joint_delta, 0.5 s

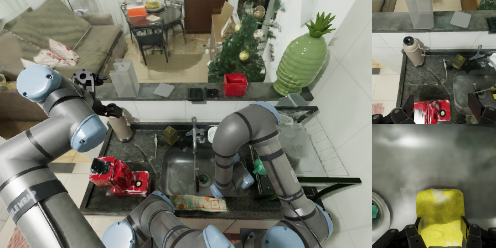R joints -60 -148 -132 10 90 27, 407 -188 -134, 0 0 -100, 5 -100 0, 63. L joints -44 -53 -110 -85 71 42, 372 340 548, 47 3 -88, 2 -100 -2, 87. Camera -51 22 1042, 62 4 -79, 3 -100 -3

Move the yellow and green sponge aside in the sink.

R499499500503500499524
